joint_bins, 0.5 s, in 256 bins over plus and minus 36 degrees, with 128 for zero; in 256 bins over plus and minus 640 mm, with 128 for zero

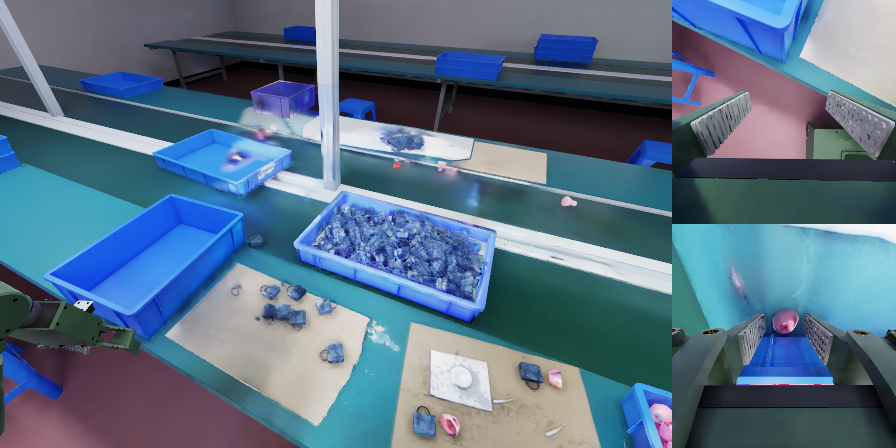R joints 95 -36 118 79 57 -111 -91, 238 -788 22, 8 19 -98, -93 37 0, 49. L joints -110 -85 109 -140 -5 139 -24, 454 441 104, 33 2 -94, 1 -100 -1, 85. Torso joints 74. Base. Camera 109 2 679, 79 1 -61, 1 -100 0

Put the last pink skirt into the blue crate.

127 126 128 128 127 130 127 124 128 128 128 128 128 128 128 255 128 128 128 128
